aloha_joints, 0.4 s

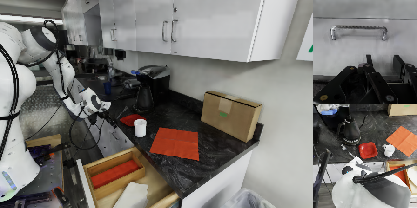R joints 79 62 -32 -116 -9 188 73, 465 416 -64, 49 1 -87, -4 100 -1, 39. Camera 194 -592 511, 50 78 -37, 85 -53 2
[1.376, 1.075, -0.565, -2.017, -0.161, 3.275, 1.272, 0.45]

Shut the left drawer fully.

[1.414, 1.071, -0.578, -2.052, -0.149, 3.300, 1.285, 0.50]
